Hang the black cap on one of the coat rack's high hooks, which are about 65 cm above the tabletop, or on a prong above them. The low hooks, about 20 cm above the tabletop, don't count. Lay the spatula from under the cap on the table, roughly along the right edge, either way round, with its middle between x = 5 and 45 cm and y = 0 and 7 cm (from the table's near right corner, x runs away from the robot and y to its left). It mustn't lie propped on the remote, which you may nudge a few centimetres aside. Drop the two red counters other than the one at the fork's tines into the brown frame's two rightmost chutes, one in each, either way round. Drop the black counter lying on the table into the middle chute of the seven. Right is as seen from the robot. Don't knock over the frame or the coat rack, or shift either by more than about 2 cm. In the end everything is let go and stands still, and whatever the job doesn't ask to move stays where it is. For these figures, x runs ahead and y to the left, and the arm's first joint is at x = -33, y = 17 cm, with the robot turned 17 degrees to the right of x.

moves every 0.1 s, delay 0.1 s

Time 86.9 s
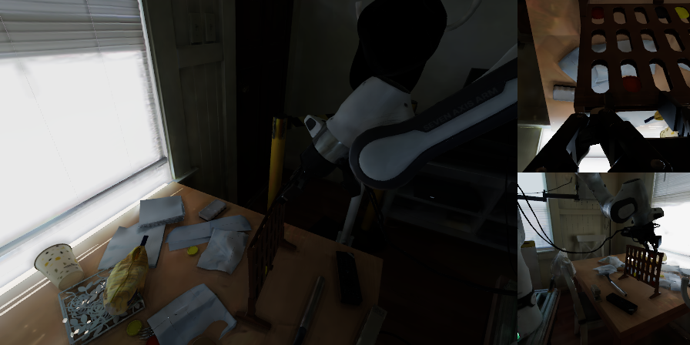C531 R517600381453586519464500407049e634493315

R534471477501489496493
R537470470502483493500
R536472467503479492500
R534476466503477492500
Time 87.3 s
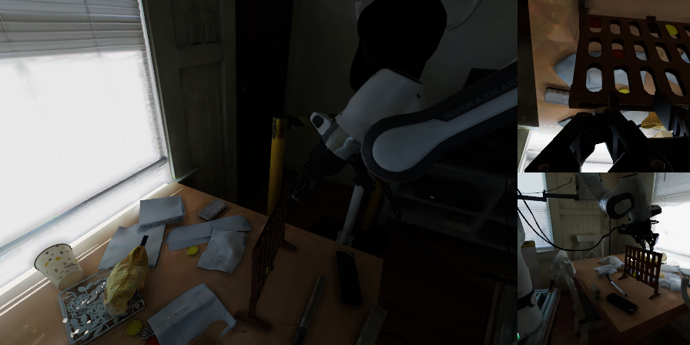C531 R524597375456589514478504403041e640491311

R531482466503476491500
R528487466503475491500
R523494467503475491500
R520499468504475491500
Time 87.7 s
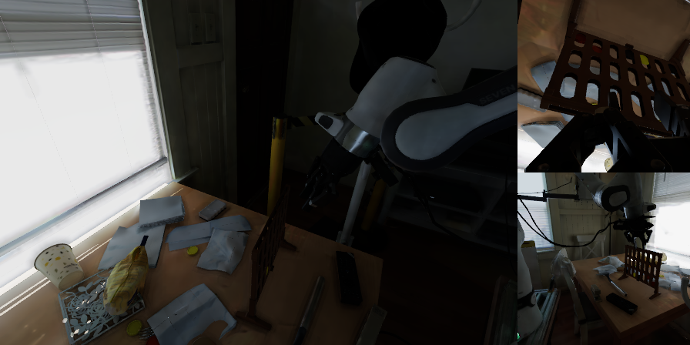C531 R530596366463593505504507400041e646490308

R516506469504475491500
R514511470505475490500
R511517472505475490500
R508522474505475490500
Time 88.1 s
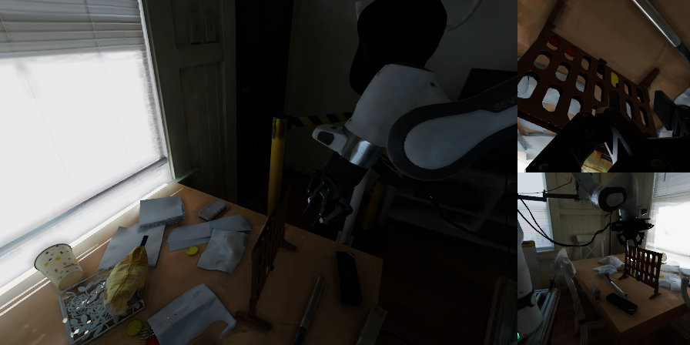C531 R532602356471596499530509405041e645490307

R505528475505475490500
R503531476505476490500
R502520484504482492500
R501520485504483493500
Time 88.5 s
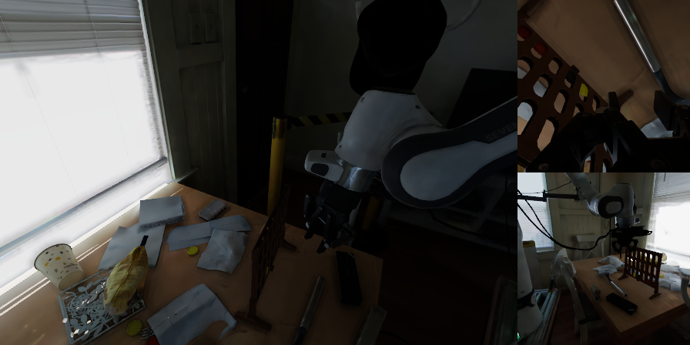C531 R533613348481598496553507415041e640491309

R499521486504482493500
R498516489504485494500
R496520488504484494500
R495524488505483494500
